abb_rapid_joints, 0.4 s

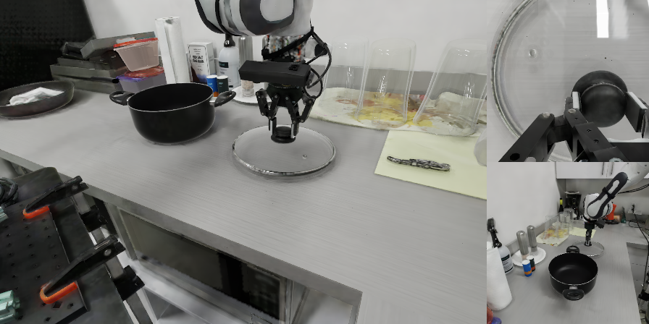R joints -6 39 1 -106 -1 144 -25, 629 -53 62, -3 1 -100, -34 94 2, 47. Camera 188 -449 356, 52 66 -54, 76 -65 -6
MoveAbsJ [-6.0,39.5,0.7,-105.8,-0.8,144.5,-24.7], vmax, fine, tool0;
g_MoveTo 46.7;

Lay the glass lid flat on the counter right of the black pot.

MoveAbsJ [-5.3,41.6,0.3,-103.6,-1.4,146.0,-24.5], vmax, fine, tool0;
g_MoveTo 6.8;
